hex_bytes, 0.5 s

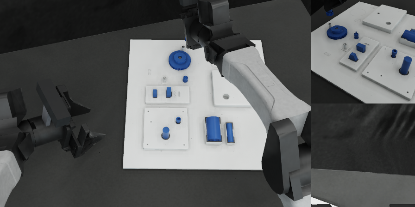R 87 690 540, -27 54 80, 95 0 32, 12. L -148 673 273, 78 41 48, 53 -1 -85, 73. Camera 763, -1 90 44, 100 1 0

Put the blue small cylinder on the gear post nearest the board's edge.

76578E868800802800FFF80080080080080080002A
